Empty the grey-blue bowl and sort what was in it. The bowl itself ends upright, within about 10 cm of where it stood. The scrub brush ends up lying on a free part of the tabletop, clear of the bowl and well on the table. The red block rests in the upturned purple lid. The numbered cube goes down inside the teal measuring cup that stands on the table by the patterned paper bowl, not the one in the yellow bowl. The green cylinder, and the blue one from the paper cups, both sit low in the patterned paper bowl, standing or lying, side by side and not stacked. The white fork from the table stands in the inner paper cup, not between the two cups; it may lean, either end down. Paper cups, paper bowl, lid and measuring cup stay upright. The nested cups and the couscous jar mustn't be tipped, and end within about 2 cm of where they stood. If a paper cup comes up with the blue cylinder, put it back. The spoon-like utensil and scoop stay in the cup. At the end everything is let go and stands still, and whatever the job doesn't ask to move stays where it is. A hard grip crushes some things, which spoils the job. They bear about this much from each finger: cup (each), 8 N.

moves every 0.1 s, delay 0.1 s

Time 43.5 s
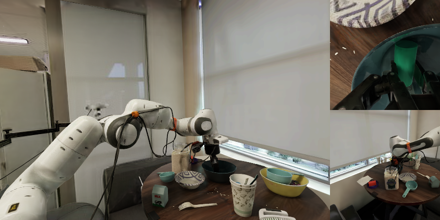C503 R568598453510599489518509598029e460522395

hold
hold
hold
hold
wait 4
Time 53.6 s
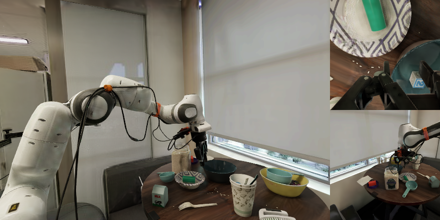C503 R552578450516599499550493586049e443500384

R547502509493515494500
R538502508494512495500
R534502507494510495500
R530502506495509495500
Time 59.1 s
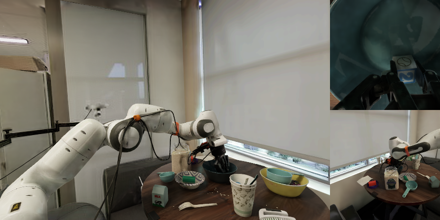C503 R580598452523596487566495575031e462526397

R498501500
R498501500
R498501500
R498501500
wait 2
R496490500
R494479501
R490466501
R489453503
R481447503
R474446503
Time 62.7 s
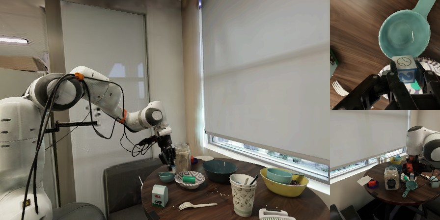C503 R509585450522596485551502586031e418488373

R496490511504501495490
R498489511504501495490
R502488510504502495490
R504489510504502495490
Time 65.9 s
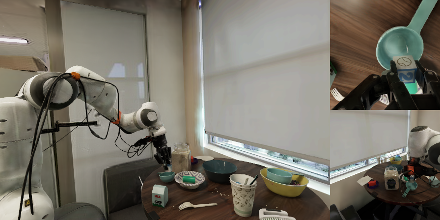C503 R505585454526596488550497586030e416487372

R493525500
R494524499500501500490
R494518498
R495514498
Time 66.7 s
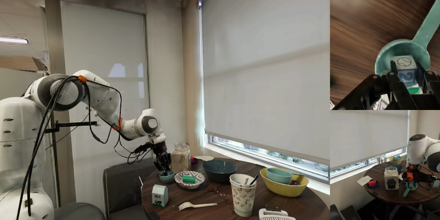C503 R504594455525596487550498586030e418488375

R496511497
R497510497
R497508497
R497505497
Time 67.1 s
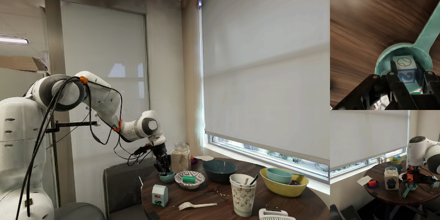C503 R504596455525596487550498586030e419488376

R497504496501501500514
R497503496501501500511
R497502496501501500511
R498501496501501500505
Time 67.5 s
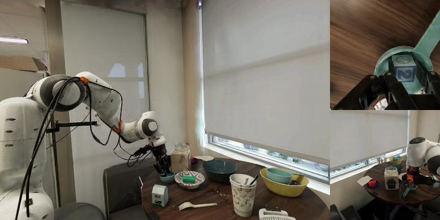C503 R504597455525596487551498586039e419488376

R498500497
R498499497
R498499497
R498499498
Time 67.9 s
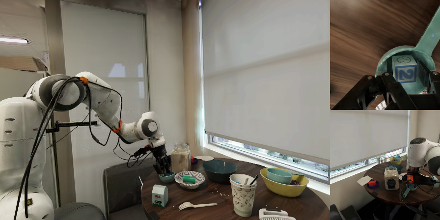C503 R504597455525596488551497586041e419488375

R499498499
hold
hold
hold
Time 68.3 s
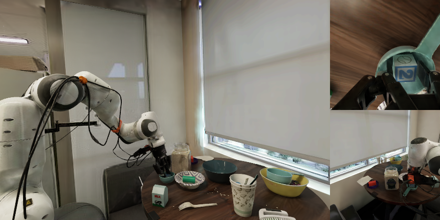C503 R503597454525596488551497586041e418488375

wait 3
R498489502
R497478502
R496469502
R495464501499499501500
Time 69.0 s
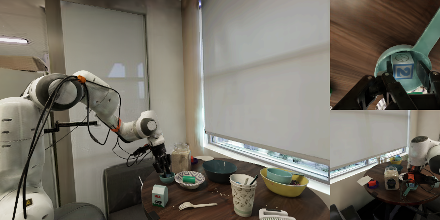C503 R503595455526596489551496586041e417488374

R502462496498495503500
R509462491497490505500
R517466485497487506489
R522470480497485506489
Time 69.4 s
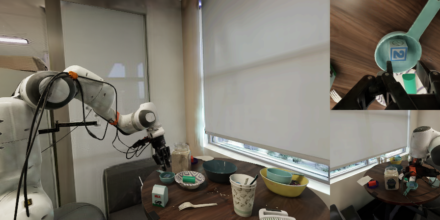C503 R504584454527596490547496588040e414487370

R524475477497485506491
R524479476497485506500
R524482476497484506500
R523483476497484506500
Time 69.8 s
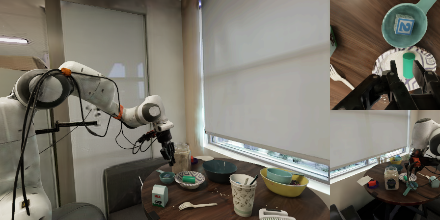C503 R512576447525596493534498594030e414486367

R524485475497484506500
R524486475497484506500
R524487475497483506500
R524488475497483506500
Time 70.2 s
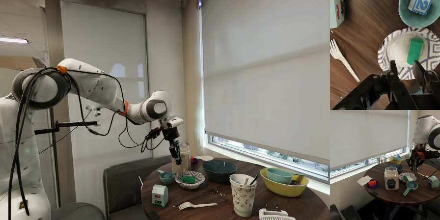C503 R520572439524597495519501598030e414486366

R525489475498483506500
R525489475498483506500
R526490476498482505500
R527491476498482505500
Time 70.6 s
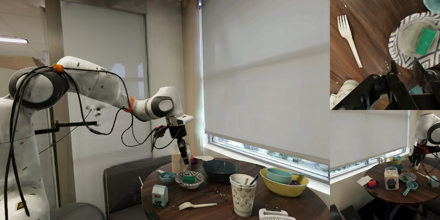C503 R527568431522598497503502600030e415486364

R528493477498482505500
R529494477498482506500
R531495478497482506500
R532496478497482505500
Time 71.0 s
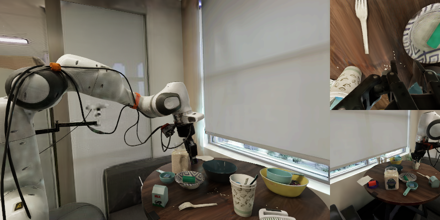C503 R534565422520598500486502599030e417486364

R533496479498482505500
R532496479498483505500
R533495478498483505500
R533495479498483505500
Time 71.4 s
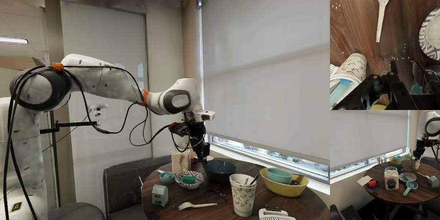C503 R543563414518598502471503596030e421487365

R534495479499482504500
R534496480499482504500
R534496479499483504500
R534496479499483504500
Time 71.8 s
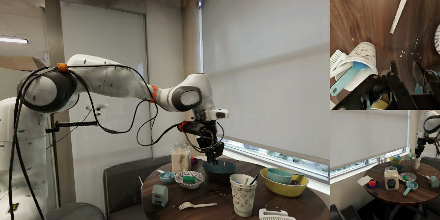C503 R551561406516599505456503590030e426489366

R535496480499483504500
R533496483499485504500
R528498488498488503500
R525499492498489503500
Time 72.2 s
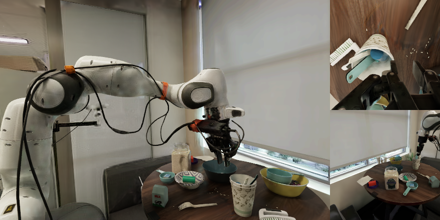C503 R559559399514599507444502583030e432491367

R521500495499490503500
R519500496499491503500
R517501496499492503500
R516501496499493503500
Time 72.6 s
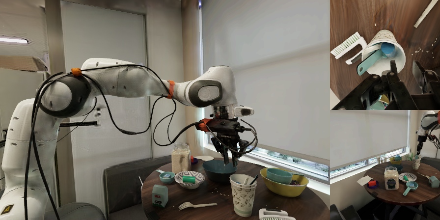C503 R564558396513599508438502578030e437493368

R513501498499494502500
R512503499499495502500
R511505500499495502500
R511507500500495503500
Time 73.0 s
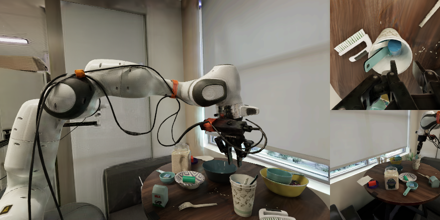C503 R566558394513599508435502576030e439494368

R510506501500496503500
R508505502499496503500
R506504503499497502500
R505503504499497502500
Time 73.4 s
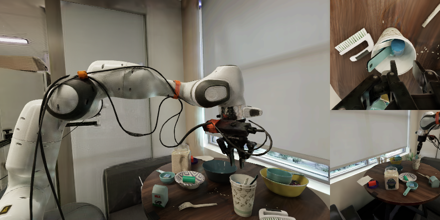C503 R568559393512599509434502575030e441495368

R504503504499497502500
R504503504499497502500
R504503503
R504502503
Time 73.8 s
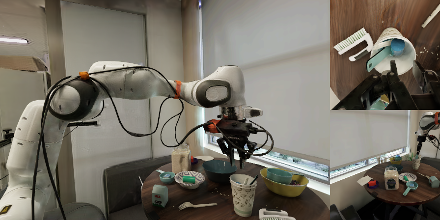C503 R568559393511599508433501574030e442496369

R503500502
R501499502
hold
R498499500
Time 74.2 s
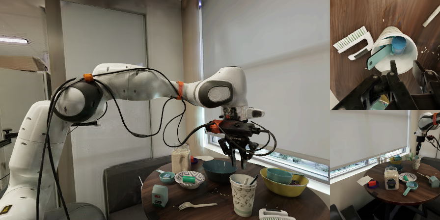C503 R569560394510599508432501573030e444497370

R498499499
R498500499
R498500499
R498500500
R498500500
R498500500
R498500500
R498500500
R498500500
R498500500
R498500500
R498500500
R498500500
R499506500500506500500
R500511500499511499500
R503521500498514498500
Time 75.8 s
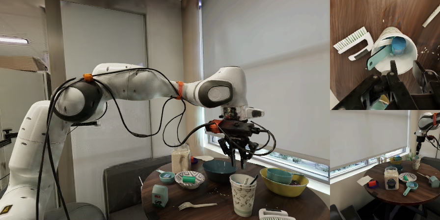C503 R569560394509599508433501575030e444497370

R506528500497516497500
R507523499497512496500
R507520497497508497500
R508517497497505497500
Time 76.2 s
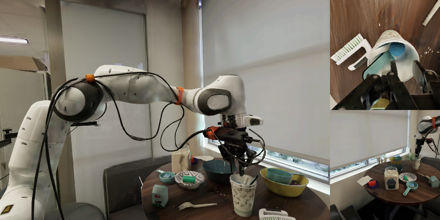C503 R569567395510599507443500582030e444497371

R508514496497503497500
R509513497497502496500
R508511500497502496500
R507510502497502497500
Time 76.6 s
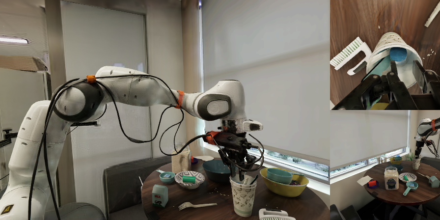C503 R568571395510599507444500583030e444497371

R506509503497502497500
R506509503497502497500
R507510501497502497500
R507511499497502497500
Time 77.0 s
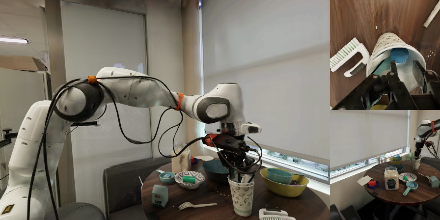C503 R568573396510599506444500583030e443497371

R508511497497502496500
R508511496497502496500
R508509497497501497500
R507506497497501497500
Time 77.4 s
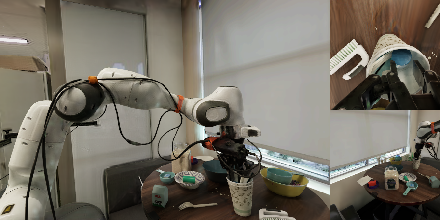C503 R568576396510599506445500583030e443497371

R508503498497501497500
R508502498497501497500
R508502498497501497500
R508502498497501497500
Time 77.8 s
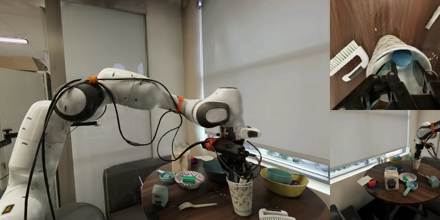C503 R568576396510599506445501583030e443497371

R507502499497501497500
R505502499
R504502500
R502501500
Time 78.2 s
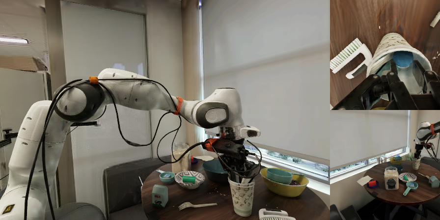C503 R569577396513599504445504583030e443497372

R502501499
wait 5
R500500499
R500502499
R501503499
R501505499
R501506499
R500505499
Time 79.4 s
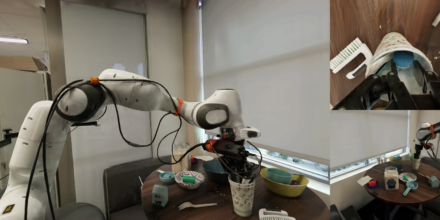C503 R570578396513599503445505584030e444497372

R500503499
R499503499
R498503499
R498503499
R498503499
R498502499
R498502500
R498502500
R498502500
R498502500
R498502500501500501470
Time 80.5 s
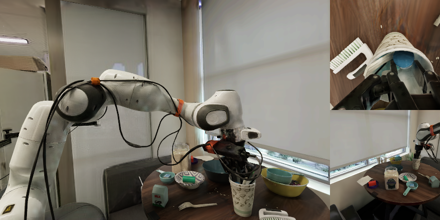C503 R570578395514599503446505584030e444497372

R498502500501500501470
R498502500501500501472
R498502501501500501472
R498501501501500501472
R498501501
R498501501
R498501501
R498501501
R498501501
R498501501
R498501501
R498501501
R498501501
R498501501
R498501501
R498501501
R500497500
R502494500
R502490499
R503486499
R503483499
R503479499
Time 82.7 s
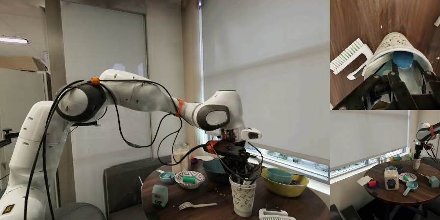C503 R570578395513599503446505584028e444497372

R504474500
R504471502
R504466503
R504463503
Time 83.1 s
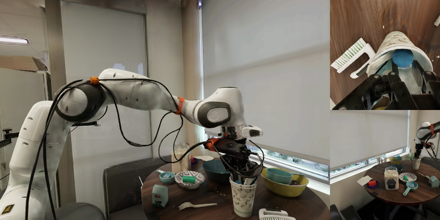C503 R571575394513599503446504584028e444497372

R503461503
R502460503
R501468502
R500475502
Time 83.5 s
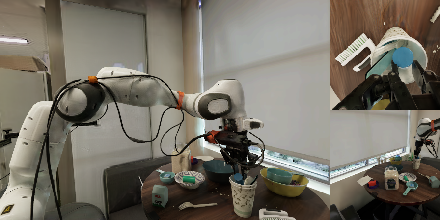C503 R571568394513599503446504584028e444497371

R500481502
R500484502
R500485502
R500485502
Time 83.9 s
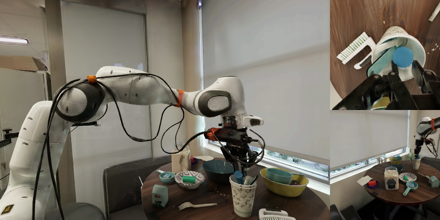C503 R571567394513599503446504584028e444497371

R500486502
R501491502
R500496501
hold
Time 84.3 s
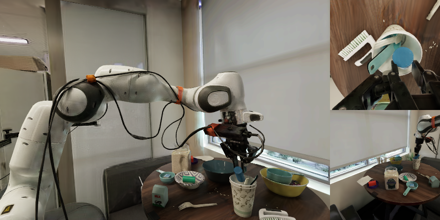C503 R571563395513599504446504584028e444497371

hold
R500502501
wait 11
R501490500
R501481500
R498476504499498499490
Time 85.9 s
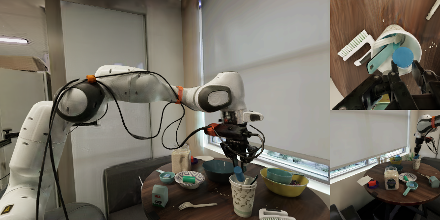C503 R571563395513599504446504584028e444497371

R496474507498496499490
R488480516495492499490
R482486523492489498490
R476493527489487498490
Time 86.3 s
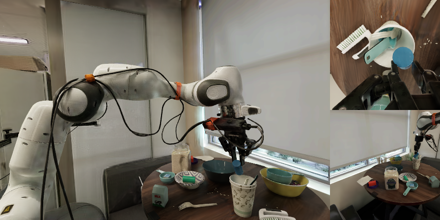C503 R570557398513599504441505581028e444497372

R472498528488485498490
R469503526488485498490
R468505523488484497490
R469507521488484497490
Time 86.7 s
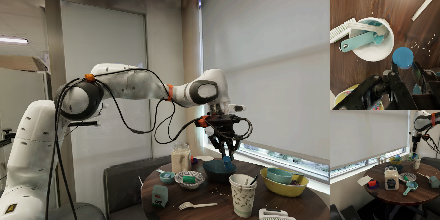C503 R564558408514599496430513571028e440496374

R470508521489483496490
R471509521489482496490
R472510520489482496490
R473510520488482497490
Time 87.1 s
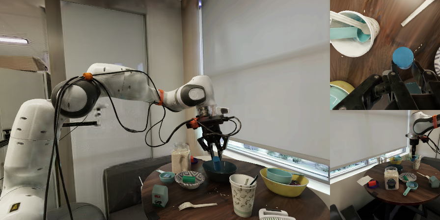C503 R556561416516598488419520556028e436494375

R473511520488482497490
R474511521488482497490
R475511521488482497490
R475511521489482497490
